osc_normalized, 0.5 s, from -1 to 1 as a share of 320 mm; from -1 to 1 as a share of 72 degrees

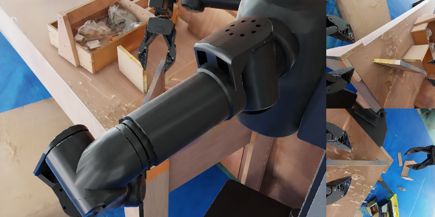R 423 -127 165, -20 61 -76, 95 31 0, 60. L 311 154 92, 42 -64 -65, -84 -55 0, 55. Camera -168 754 1037, 38 -60 -70, -84 -54 0

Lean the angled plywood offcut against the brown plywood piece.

[-0.011, 0.048, -0.130, -0.001, -0.007, 0.000, -0.31, 0.000, 0.000, 0.000, 0.000, 0.000, 0.000, -0.20]
